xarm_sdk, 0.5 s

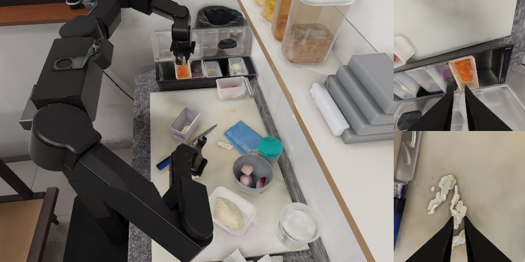R 322 -70 28, 16 24 -96, 83 -56 0, 17. L 330 415 180, 4 17 -98, -96 27 0, 19. Camera 266 -625 922, 7 64 -77, 99 -12 0
right.set_servo_cartesian([322.4, -69.7, 27.8, -179.9, -16.7, 55.7])
right.set_gripper_position(148)
left.set_servo_cartesian([330.2, 415.3, 180.5, 179.9, 10.0, -105.4])
left.set_gripper_position(157)

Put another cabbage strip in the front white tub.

right.set_servo_cartesian([320.0, -67.8, 43.5, -179.4, -16.2, 55.5])
right.set_gripper_position(3)
left.set_servo_cartesian([330.1, 415.1, 180.4, 179.9, 10.0, -105.5])
left.set_gripper_position(167)
